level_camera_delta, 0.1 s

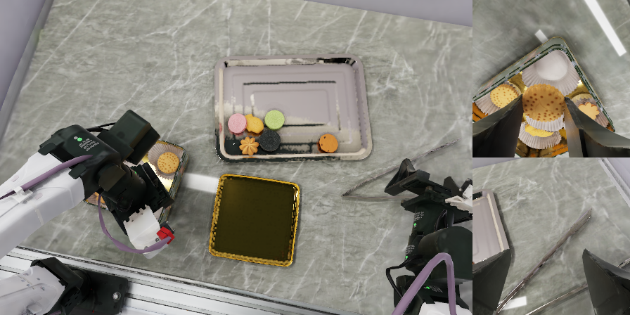R 358 650 126, 37 18 91, 92 9 -39, 83. L -178 677 85, 23 94 -27, -79 1 -61, 46. Camera 767, -1 97 24, 100 1 0

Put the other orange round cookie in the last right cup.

R500500500 L497499496498500502486
